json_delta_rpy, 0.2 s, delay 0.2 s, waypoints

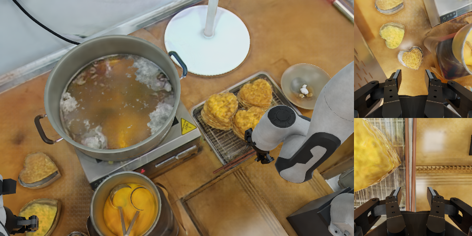R 340 -240 96, 0 0 -100, -100 0 0, 45. L 421 458 422, 0 0 -100, -39 -92 0, 40. Camera 196 171 1182, 34 -20 -92, -51 -86 0

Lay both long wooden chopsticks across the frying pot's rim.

{"right": {"position": {"x": 0.4, "y": 6.3, "z": -17.2}, "rotation": {"roll": -0.1, "pitch": 0.1, "yaw": -0.6}, "grip": 0.53}, "left": {"position": {"x": -0.2, "y": -0.3, "z": 0.1}, "rotation": {"roll": -0.3, "pitch": 0.0, "yaw": -0.2}, "grip": 0.48}}
